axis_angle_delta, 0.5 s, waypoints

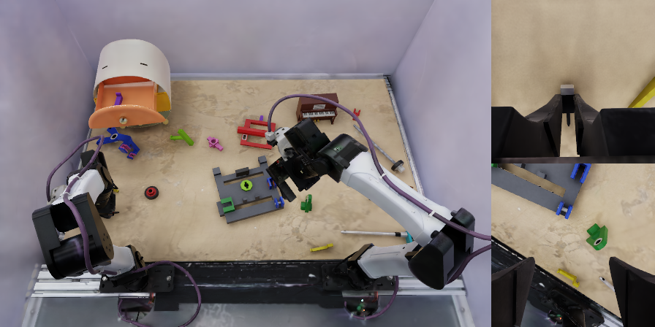R 212 -127 180, 30 27 -91, 65 -76 -1, 84. L 192 432 27, -7 47 -88, 99 16 1, 13. Camera -162 13 966, 49 -1 -87, -1 -100 0

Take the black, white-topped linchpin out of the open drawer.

right position: -0.1 -0.1 -0.1; rotation: 0.17 -0.59 -0.79 0.5; gripper: 8.3
left position: 0.6 -0.2 -0.8; rotation: -0.85 -0.48 -0.22 1.4; gripper: 0.0
